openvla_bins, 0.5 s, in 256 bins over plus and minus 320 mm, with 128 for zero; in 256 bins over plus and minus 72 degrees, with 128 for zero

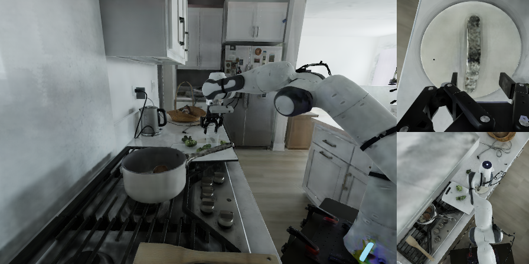R 73 2 1150, -7 93 35, -92 7 -38, 65. Camera 421, 2 -95 -30

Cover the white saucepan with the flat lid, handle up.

129 137 129 123 129 123 148
